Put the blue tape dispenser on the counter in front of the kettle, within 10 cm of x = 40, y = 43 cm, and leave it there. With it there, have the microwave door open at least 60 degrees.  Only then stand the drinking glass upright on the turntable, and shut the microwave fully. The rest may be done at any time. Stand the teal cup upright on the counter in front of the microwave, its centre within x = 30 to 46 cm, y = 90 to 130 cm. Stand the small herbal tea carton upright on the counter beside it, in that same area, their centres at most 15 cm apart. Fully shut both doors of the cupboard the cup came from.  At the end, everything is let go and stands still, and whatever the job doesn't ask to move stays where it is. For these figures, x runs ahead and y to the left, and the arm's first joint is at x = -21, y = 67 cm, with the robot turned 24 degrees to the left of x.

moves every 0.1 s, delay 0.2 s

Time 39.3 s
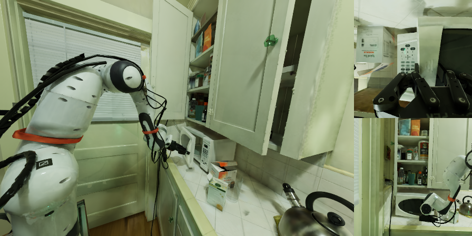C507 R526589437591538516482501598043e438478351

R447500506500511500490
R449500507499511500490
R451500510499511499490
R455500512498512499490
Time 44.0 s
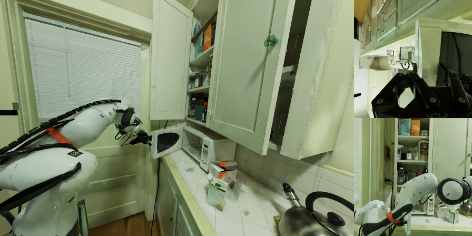C507 R454589463580537452550503586053e414517389

R497496503502499499514
R497496503502499499505
R498496503
R499496503
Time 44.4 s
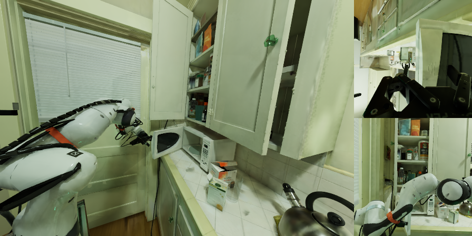C507 R454590463579537452551503586081e414517390

R500496502
R501497502
R502498501
hold
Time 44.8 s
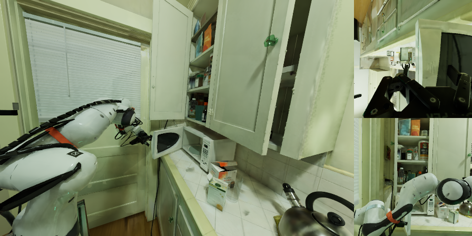C507 R454589463580538453550502586081e414517389

hold
R487500504
R472500508
R460499500
R453499489
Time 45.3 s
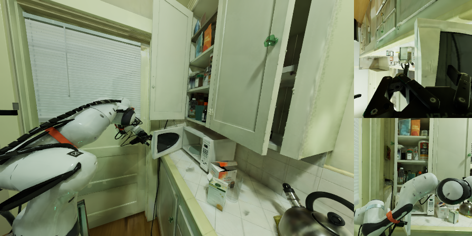C507 R453589464580538454550501587081e413516389

R454500479
R458500470498503501500
R463498463498504501500
R466495457498504501500
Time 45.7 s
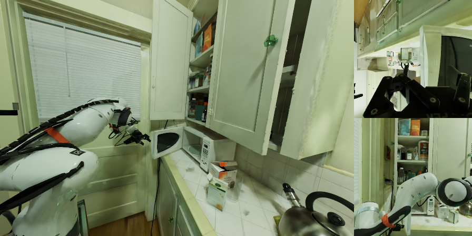C507 R440588464582538457547500588081e408516389

R475492463498503500500
R483490458499503501500e499463481
R490489452500503502500e503455475
R494488445501503504500
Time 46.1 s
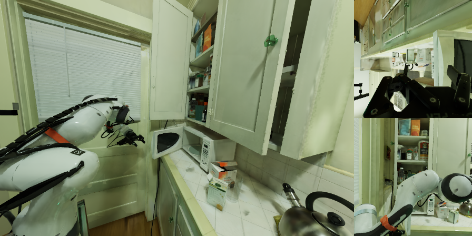C507 R430589456581538455548500588081e407511387

R509488448502502505500
R524488450503502506500
R536489453504503507500
R531493462503503507500
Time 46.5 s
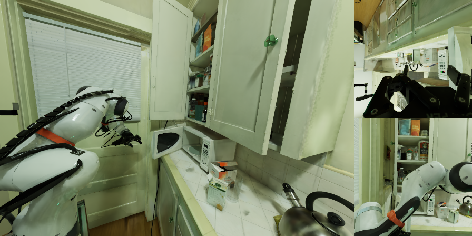C507 R428586445579540455550500587081e408500380

R531493464503502507500e513459461
R530494465503502507500e509462460
R533494465503502508500
R527494471502501507500
